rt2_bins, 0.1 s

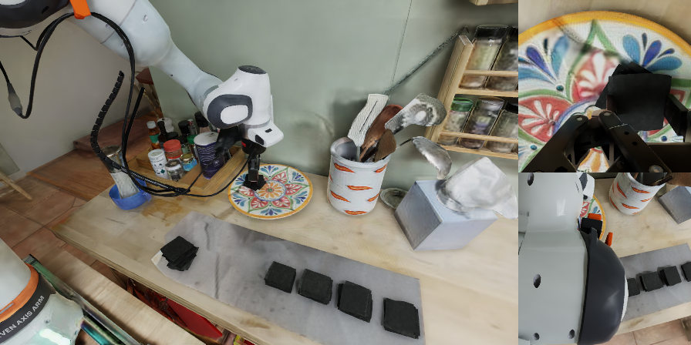R 581 -167 30, 2 10 -99, 90 44 6, 50. Camera 34 -536 524, 68 44 -58, 49 -87 -7

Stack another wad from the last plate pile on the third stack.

0 125 127 137 126 128 121 158
